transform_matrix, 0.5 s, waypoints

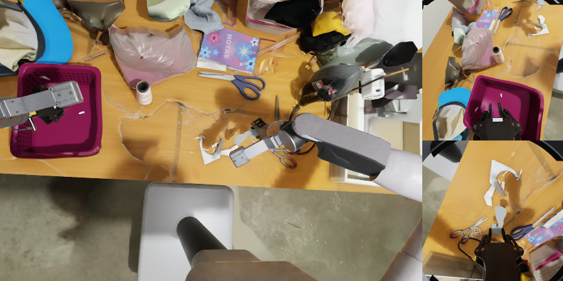R 413 -105 91, 17 -3 -98, 80 59 12, 28. L 429 454 147, 39 -27 -88, -88 -39 -28, 17. Camera 262 210 862, 14 -21 -97, 6 -97 22
right matrix: -0.573 0.801 0.174 0.413 0.810 0.585 -0.028 -0.105 -0.124 0.124 -0.984 0.091; gripper: 0.028
left matrix: 0.265 -0.880 0.393 0.429 -0.884 -0.385 -0.265 0.454 0.385 -0.277 -0.880 0.147; gripper: 0.017

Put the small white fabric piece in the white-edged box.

right matrix: -0.018 0.969 0.245 0.389 0.997 0.035 -0.066 -0.285 -0.073 0.243 -0.967 0.119; gripper: 0.021
left matrix: 0.266 -0.881 0.392 0.429 -0.884 -0.385 -0.266 0.454 0.385 -0.276 -0.881 0.147
